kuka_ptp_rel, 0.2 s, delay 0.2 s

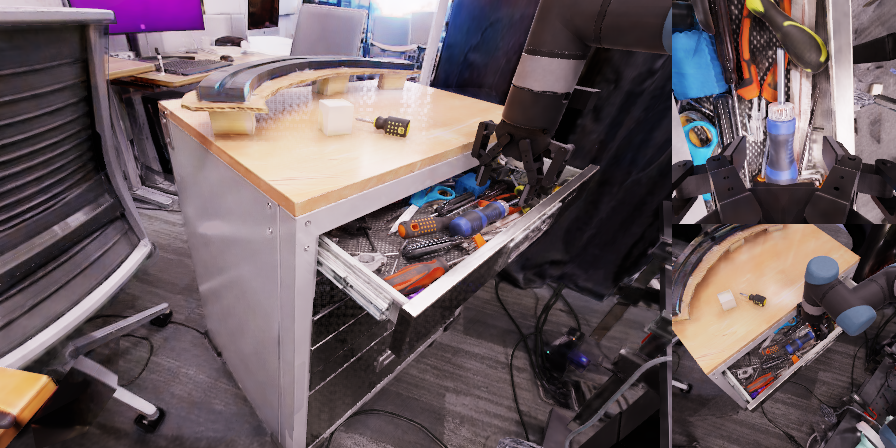R joints -187 -87 130 -132 -90 89, 415 84 -45, -3 0 -100, -99 10 3, 67. Camera 243 613 186, 60 -57 -56, -65 -76 8

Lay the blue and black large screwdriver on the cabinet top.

PTP_REL {A1 0.11, A2 0.88, A3 0.21, A4 -1.09, A5 0.06, A6 0.24}
GRIP(42.3)
